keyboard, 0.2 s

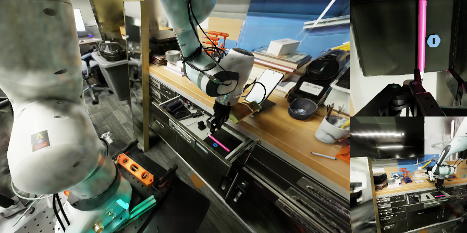R 172 475 463, -6 100 4, -82 -3 -58, 35. Camera 429, -2 65 76, 100 3 0

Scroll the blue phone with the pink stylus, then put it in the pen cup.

-
